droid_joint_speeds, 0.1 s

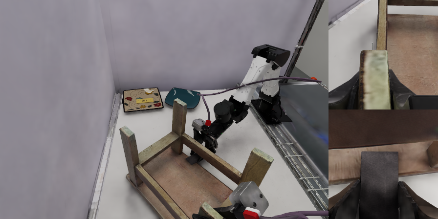R joints 34 117 56 35 2 2, 430 -12 30, 76 49 -43, 53 -84 -2, 37. L joints 17 106 77 13 67 13, 496 294 226, 62 -78 -10, -78 -63 3, 19. Camera 583 472 644, -5 -79 -61, -100 6 0

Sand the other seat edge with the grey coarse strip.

[0.11, 0.00, 0.02, -0.03, 0.00, 0.07, 1.00, 0.00, 0.00, 0.00, 0.00, 0.00, 0.00, 1.00]
